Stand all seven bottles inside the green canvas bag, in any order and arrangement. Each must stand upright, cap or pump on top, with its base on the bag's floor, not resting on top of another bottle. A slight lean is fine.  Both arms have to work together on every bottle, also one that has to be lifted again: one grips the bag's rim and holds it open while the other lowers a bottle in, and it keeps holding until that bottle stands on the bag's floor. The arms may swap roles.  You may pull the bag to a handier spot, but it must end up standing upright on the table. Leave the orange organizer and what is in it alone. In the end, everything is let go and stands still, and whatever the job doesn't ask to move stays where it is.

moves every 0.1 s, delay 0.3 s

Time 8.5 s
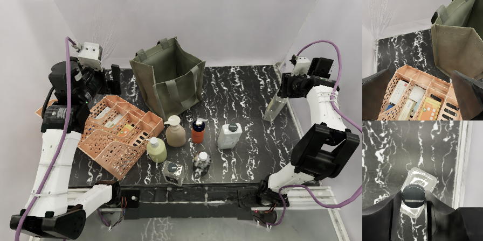C559 R610667387496571571600500507034 L434618369510524596598512487090

R498508492496501501500
R497512487493501502500
R496513487493501502500
R497514487493501502500
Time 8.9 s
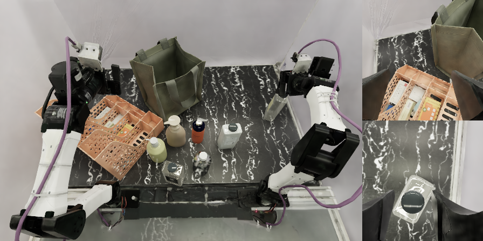C559 R611665390496566575600497507055 L434618369510524596598512487090

R497501488493501502500
R498486490494501502500
R495463495497500501500
R493443502501499500500
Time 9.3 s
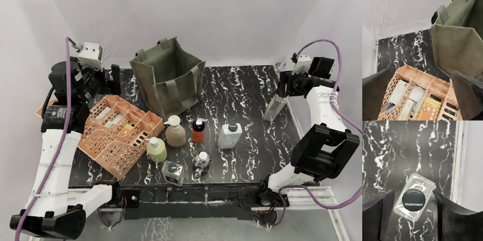C559 R610666388496568573600498507055 L434618369510524596598512487090

R474443508504495500500
R455454511503491502500
R437471514503488505493
R430476517504487506493
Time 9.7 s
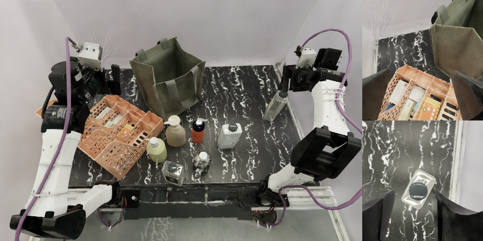C559 R608653387495567574600498508055 L434618369510524596598512487090

R430479521506488507494
R429478524508488508500
R429477528510488508500
R428477532512487509500
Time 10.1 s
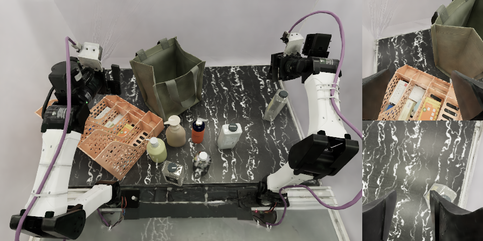C559 R588642391483563576597498524049 L434618369510524596598512487090

R427477536512487510500
R426477537512486510500
R425475538512486511500
R424475536512486512500
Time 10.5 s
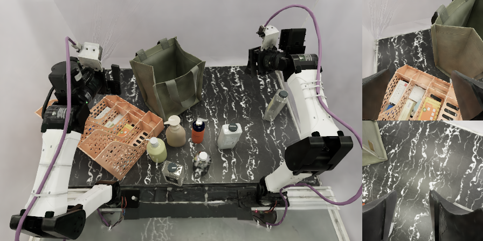C559 R565637395467557575592501540049 L434618369510524596598512487090

R424476535512485512500
R423476534511485513500
R425476533511485513500
R427478531510486513500
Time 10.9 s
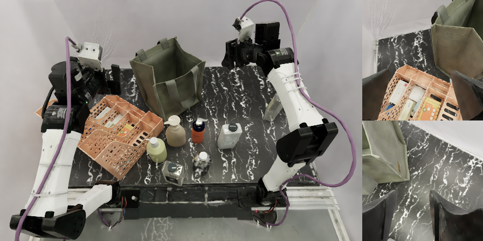C559 R541632403450547573584504555049 L434618369510524596598512487090

R439481526508488512500
R450484522506490510500
R465487518504493508500
R474489514503495507500
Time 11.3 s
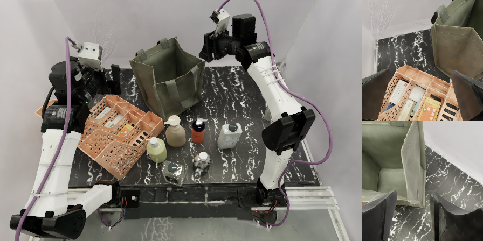C559 R518628410435535567573506568049 L434618369510524596598512487090

R485496510501497505500
R491501506499498504500
R494503505
R495503506
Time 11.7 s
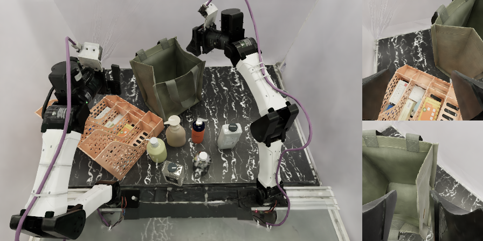C559 R507623414428527563567506574049 L434618369510524596598512487090

R496503507
R496503507
R497503506
R498502505
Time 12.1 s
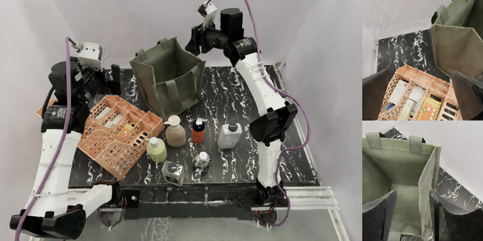C559 R506623414426527562566508575049 L434618369510524596598512487090

R499498503
R500495502
R501495501
R501496500
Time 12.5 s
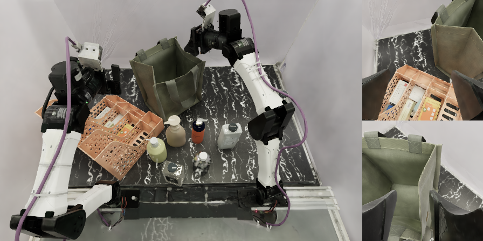C559 R505625415426527562566510575049 L434618369510524596598512487090

R500497500
hold
hold
hold
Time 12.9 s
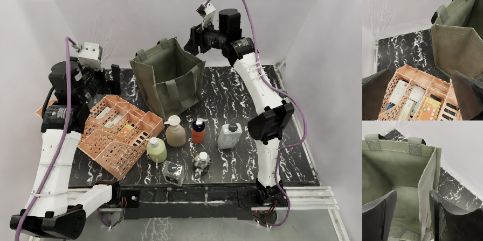C559 R505624416426526562566510575049 L434618369510524596598512487090

hold
hold
R497513503499500498500
R493525507498499497500
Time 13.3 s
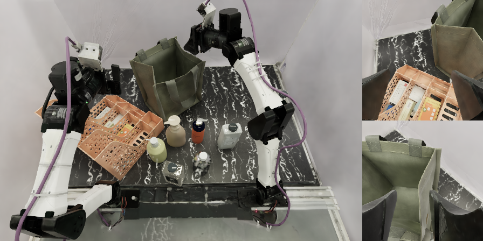C559 R505623416426525562566510575049 L434618369510524596598512487090

R492536508497499495500
R492548509495499493500
R494551508494500492500
R497544506495500493500
R499530505497501495500
R501519504499501496500
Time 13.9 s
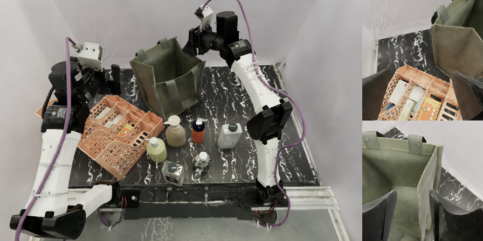C559 R503629417425528561565510575049 L434618369510524596598512487090

R501513503500501497500
R501512503500501497500
R501513503500501496500
R501513502500501496500
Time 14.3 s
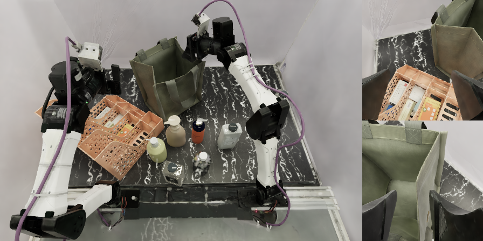C559 R502635417426532559565511576049 L434618369510524596598512487090

R501512502499501497460
R501510501499500498460
R501504501500500499464
R500502500500500499491
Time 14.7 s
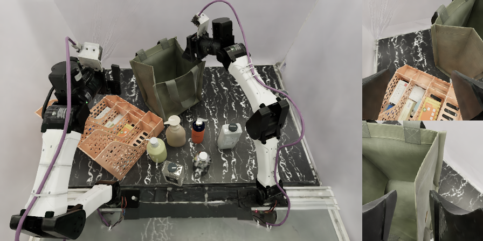C559 R502636418426533559565509575043 L434618369510524596598512487090

hold
R500502499
R499502498
R499502498
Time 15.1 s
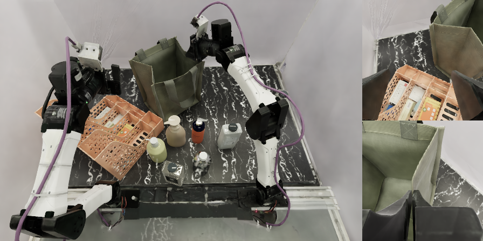C559 R503638418428533560566507575003 L434618369510524596598512487090

R509496496498502501498
R519490494498504501498
R534488491498507501498
R546486487498509501498
R558487485498511501498
R563486486499512501498
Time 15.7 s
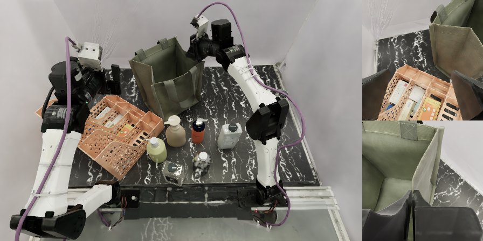C559 R503638418428533561566507575003 L434618369510524596598512487090

R562486487501513501498
R559485488502513501498
R558486488503513501498
R558486488503513500498
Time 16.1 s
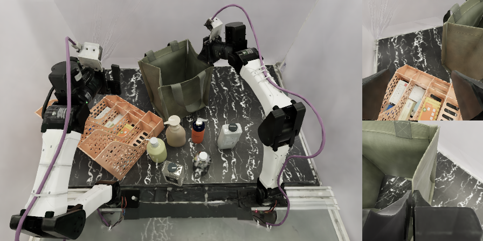C559 R518638414433536565572510569003 L434618369510524596598512487090

R559486489504513500498
R559487489504513500498
R559487488504513499498 L515501503500501499490
R558487487504513499498 L531502506501501498490
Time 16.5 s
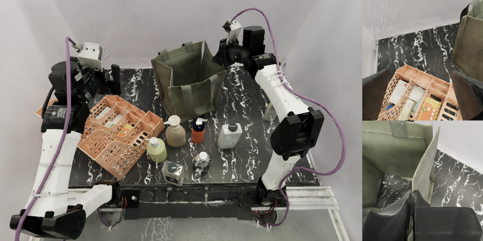C559 R534638411440536572579511560003 L434618369510524596598512487090

R557488487504512499498 L552503511501502497482
R557488487504511498498 L560503516502500496489
R555488488504510498498 L561502519502497495482
R553488488504508498498 L560499521503495495489
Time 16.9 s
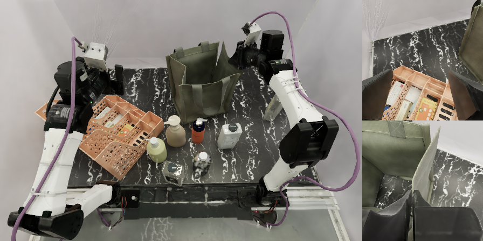C559 R550638408450536578586512550003 L441619369514525596598512482079

R542490489504505498498 L559492521505494494482
R532491490504503498498 L560483522507494492489
R519496491504501498498 L561478522508495491493
R511500492504500498498 L561478522507496490500
